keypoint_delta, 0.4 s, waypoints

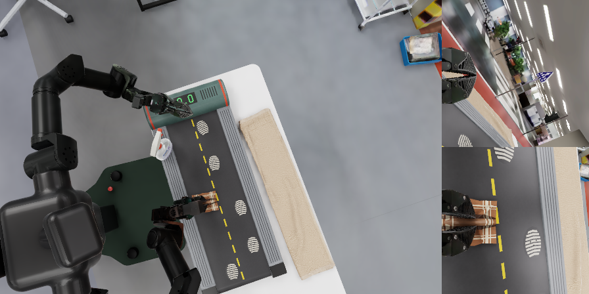R -61 1391 -72, 56 82 12, 20 1 -98, 11. L -116 1265 301, 95 -4 -32, -27 39 -88, 0. Camera 1477, 1 99 12, 100 -1 0

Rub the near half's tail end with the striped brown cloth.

R501489497503501490499501512 L500500500
